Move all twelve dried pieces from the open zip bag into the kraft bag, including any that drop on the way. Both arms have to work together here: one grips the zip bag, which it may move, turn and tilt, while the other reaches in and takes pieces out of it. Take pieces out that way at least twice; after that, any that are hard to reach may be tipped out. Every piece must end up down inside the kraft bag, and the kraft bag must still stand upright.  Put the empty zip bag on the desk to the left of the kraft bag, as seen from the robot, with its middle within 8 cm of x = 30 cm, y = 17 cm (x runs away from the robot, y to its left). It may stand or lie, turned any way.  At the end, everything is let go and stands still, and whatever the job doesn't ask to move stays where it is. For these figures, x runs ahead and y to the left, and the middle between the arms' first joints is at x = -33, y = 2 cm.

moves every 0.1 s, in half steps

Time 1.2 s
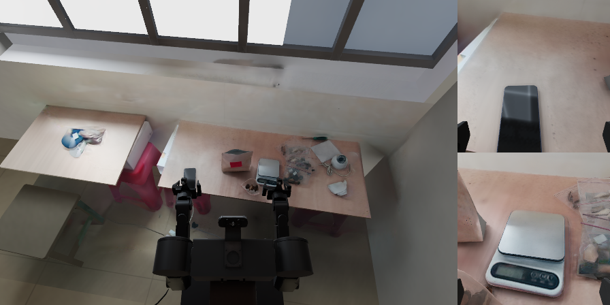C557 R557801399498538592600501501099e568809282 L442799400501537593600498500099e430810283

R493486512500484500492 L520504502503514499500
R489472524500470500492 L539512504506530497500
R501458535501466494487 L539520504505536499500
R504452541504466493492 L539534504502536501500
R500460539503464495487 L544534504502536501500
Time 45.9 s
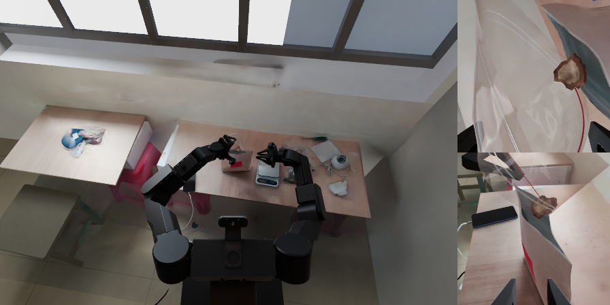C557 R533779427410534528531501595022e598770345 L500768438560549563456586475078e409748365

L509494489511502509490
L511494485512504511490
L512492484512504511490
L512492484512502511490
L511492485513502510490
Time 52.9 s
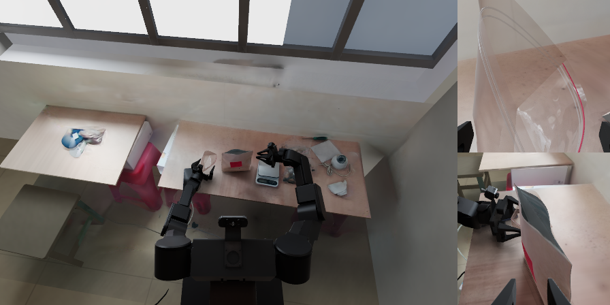C557 R533779427410534528531501595022e598770345 L463827446542506591590510458094e421794333

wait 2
L490492478
L479490456
L473484436
L459488430
L464462435
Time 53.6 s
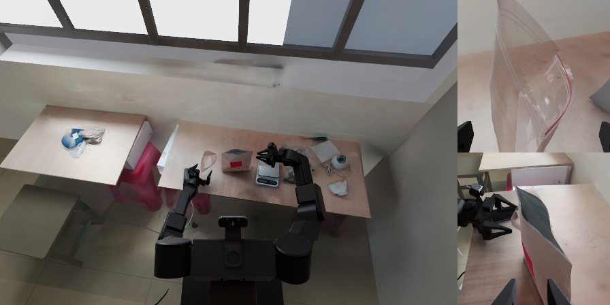C557 R533779427410534528531501595022e598770345 L458826435541508591590509458094e416798322

L471438439
L473420438507502500500
L473416438
L485444459
L495470481
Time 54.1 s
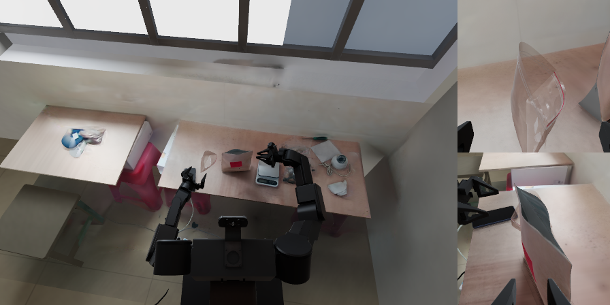C557 R533779427410534528531501595022e598770345 L452812424542506591590510458094e408799308

L501494494
L501498494
L500500496
L500500496
L500502496
L500502496
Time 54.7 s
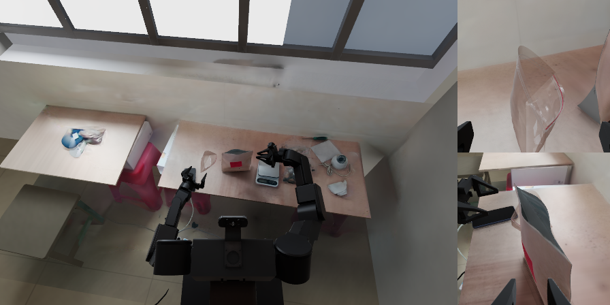C557 R533779427410534528531501595022e598770345 L453811424542505591590510458094e407799308

L500502496
hold
hold
hold
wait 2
R519500523498502496528
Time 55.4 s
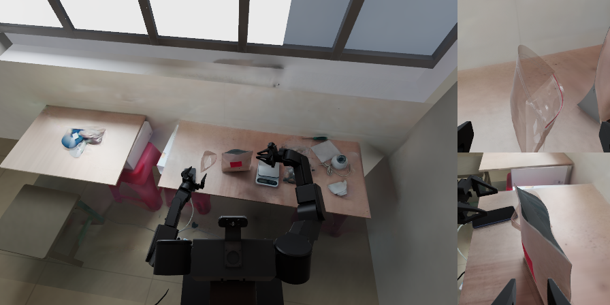C557 R533779427410534528531501595022e598770345 L453811424542506591590510458094e407799307

R540498546496502491528
R546496557496506491517
R546500557495506493528
R540512546493502492526
R540508551491506495515
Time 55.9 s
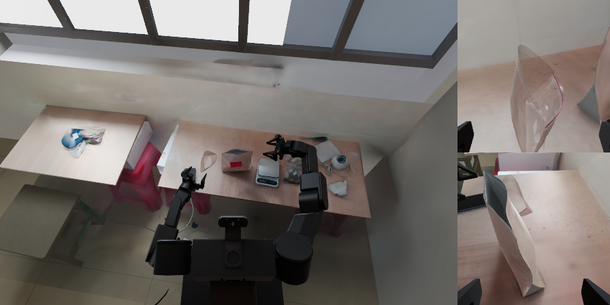C557 R546777439415542530533498595073e598757354 L453811424542506591590510458094e407799307

R510500531494504499500
R500504521493502500526e490458525
R503510518496500500526e491448527
R519516523494500490516
R515500522
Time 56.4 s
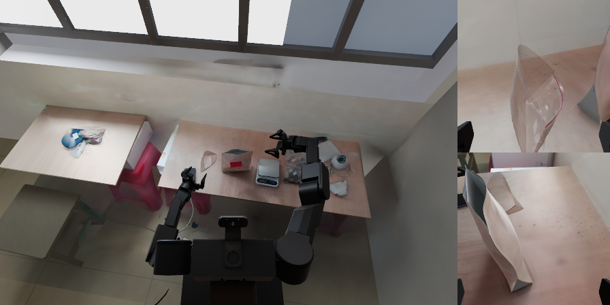C557 R549777444415544530533499594098e596746360 L453811424542506591590510458094e407799307

R512504516495502497500
R498510511495500497500
R492512509
R496508511495500497500
R497504512496500495500
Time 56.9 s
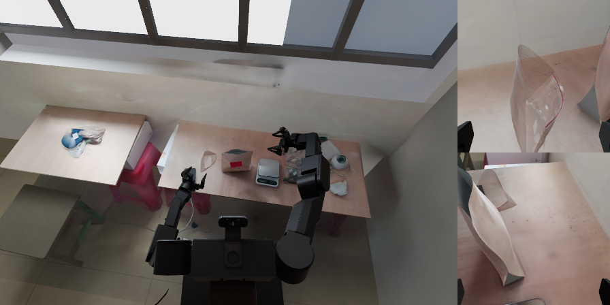C557 R553776448416545531535499594098e593735365 L453811424542506591590510458094e407799307

R494504506
R493510500495500497500
R489508498
R487506499e489494507
R487506499
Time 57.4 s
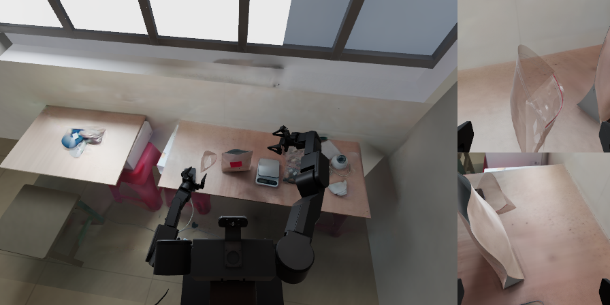C557 R553775449416544531535501594098e591732367 L453811424542506591590510458094e407799307

R496516495497498494500
R493500500
R490498501
R496502500
R497508498
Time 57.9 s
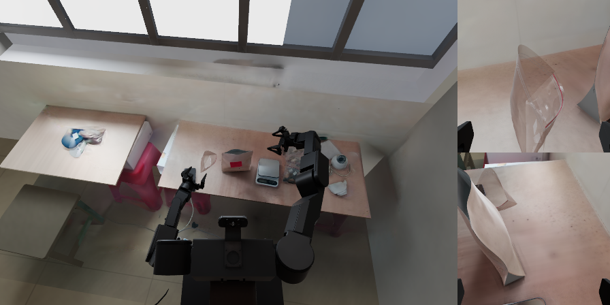C557 R552776449417546530535501594098e590731367 L453811424542506591590510458094e407799307

R497504498
hold
hold
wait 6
R503504499
hold
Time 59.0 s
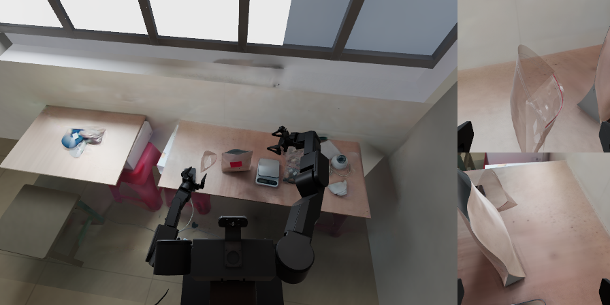C557 R552776449417546530535501594098e590731367 L453811424542506591590510458094e407799307

R503502499
R504502500
hold
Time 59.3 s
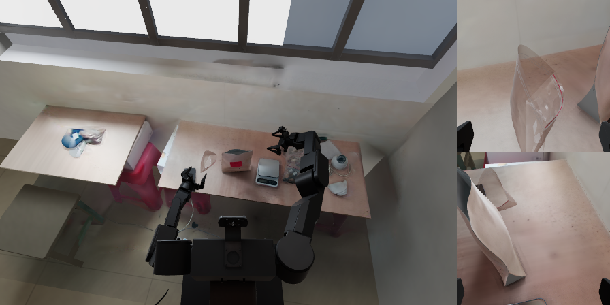C557 R552777449417546530535501594098e590731367 L453811424542506591590510458094e407799307

done
